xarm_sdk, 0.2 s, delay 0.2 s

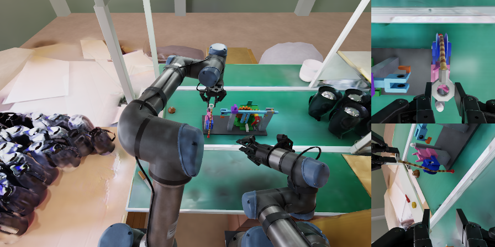R 360 -219 251, 69 46 -57, -40 -41 -82, 34. L 634 -113 228, 0 -1 -100, -1 100 -1, 30. Camera -85 -1 914, 65 2 -76, 3 -100 -1
right.set_servo_cartesian([360.4, -218.8, 250.9, -124.7, -5.8, -52.5])
right.set_gripper_position(327)
left.set_servo_cartesian([634.0, -113.1, 228.4, -179.7, -0.2, -179.7])
left.set_gripper_position(289)

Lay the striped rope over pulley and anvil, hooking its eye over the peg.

right.set_servo_cartesian([360.3, -218.8, 251.0, -124.7, -5.7, -52.5])
right.set_gripper_position(326)
left.set_servo_cartesian([648.2, -111.6, 219.9, -179.7, -0.4, -179.7])
left.set_gripper_position(3)
